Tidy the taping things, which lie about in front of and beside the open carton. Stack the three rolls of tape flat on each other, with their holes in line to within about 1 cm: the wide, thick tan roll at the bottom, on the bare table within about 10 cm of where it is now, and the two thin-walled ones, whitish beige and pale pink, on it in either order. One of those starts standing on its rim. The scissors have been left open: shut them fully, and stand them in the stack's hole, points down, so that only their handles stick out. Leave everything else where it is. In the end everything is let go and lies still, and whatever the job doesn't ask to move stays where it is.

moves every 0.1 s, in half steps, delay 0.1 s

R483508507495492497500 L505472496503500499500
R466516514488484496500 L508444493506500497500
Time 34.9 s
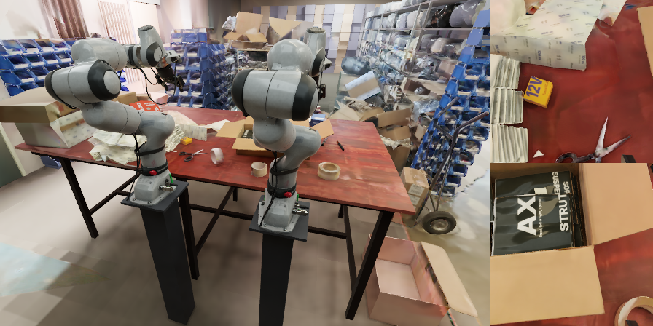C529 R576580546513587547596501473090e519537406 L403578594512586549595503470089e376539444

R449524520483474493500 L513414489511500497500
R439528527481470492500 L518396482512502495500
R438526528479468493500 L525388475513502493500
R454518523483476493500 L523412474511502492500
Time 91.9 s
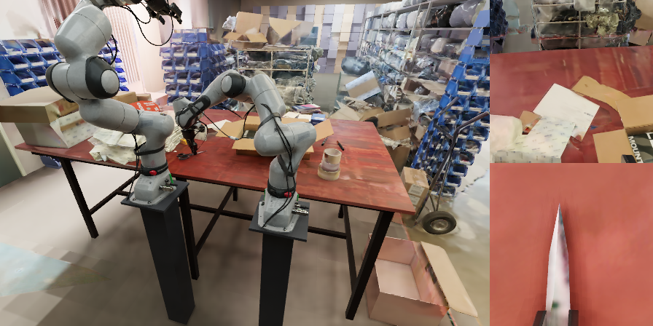C529 R419675596514599508555499416024e498559526 L415496583525561575595500468089e375536446

R501502498500500500540
R501502498500500500540
R500502500500500500535
R500502500500500500522
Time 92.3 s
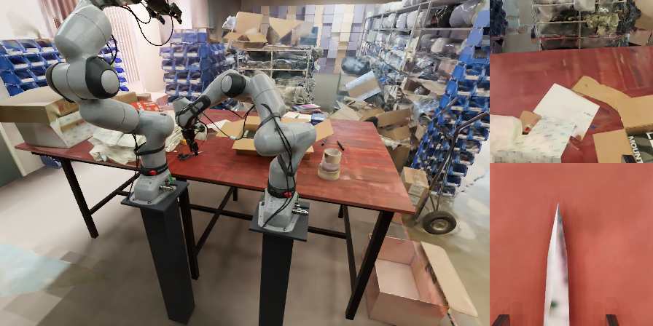C529 R419675596514599508555499416073e498559526 L415496583525561575595500468089e375536446

R500500500500500500510
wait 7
R495502497
R488502493
R472504485
R458506476499502502500
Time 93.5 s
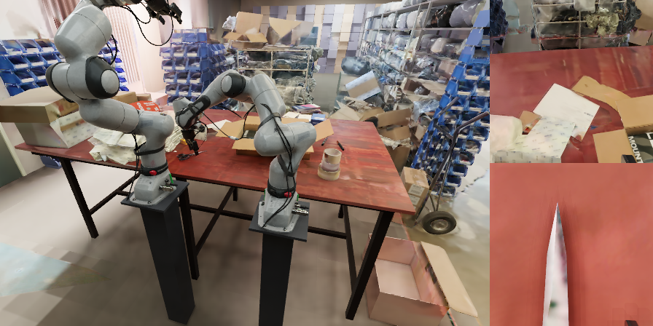C529 R419675596514599508555499416090e498559526 L415496583525561575595500468089e375536446

R444508469
R438510467
R443510475501506503500
R449512480499506502500
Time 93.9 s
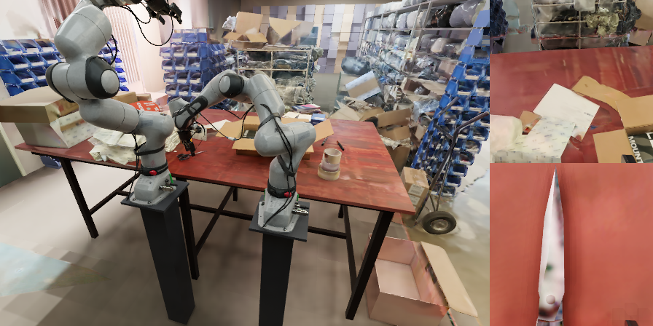C529 R414674591514599508556499417090e496559525 L415496583525561575595500468089e375536446

R457514487499508502500
R462516491500508500500
R465516493500508500500
R467514494498508499500
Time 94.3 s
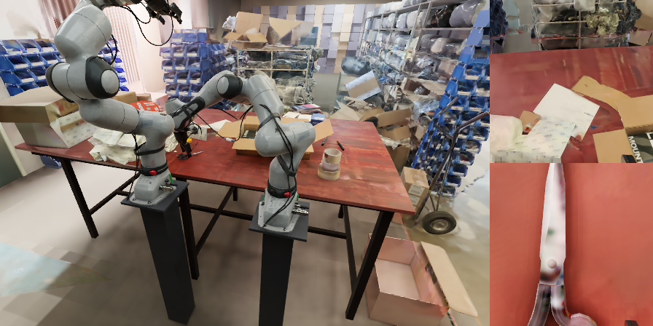C529 R409675588513599509557500418090e494560523 L415496583525561575595500468089e375536446

R469514495498508499500
R469512495498508499500
R470514493498508499500
R476512494498508499500
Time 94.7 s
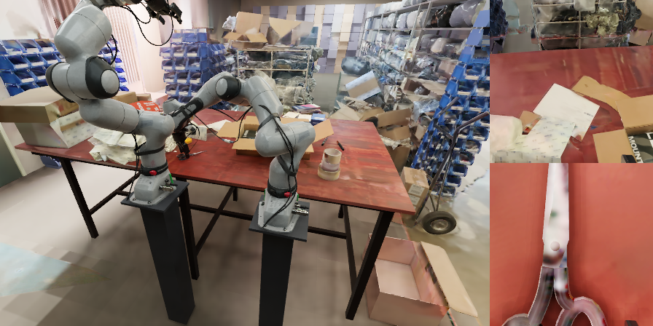C529 R406675587513599509557500418090e492561523 L415496583525561575595500468089e375536446

R480512496498508499500
R485512499498508499500
R486512502498508499500
R486512502498508499500
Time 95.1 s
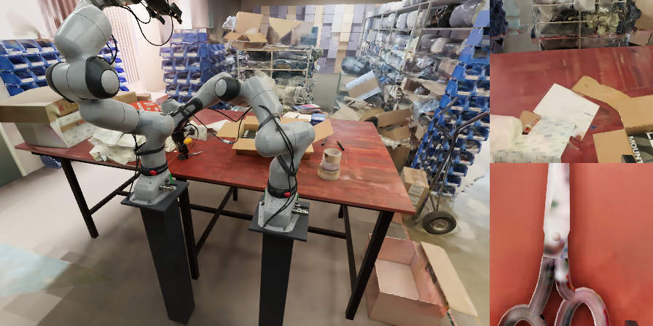C529 R405675586513599509556500417090e491562523 L415496583525561575595500468089e375536446

R487512500498508499500
R486510502500506500460
R486504504499504502460
R491498504502502501460
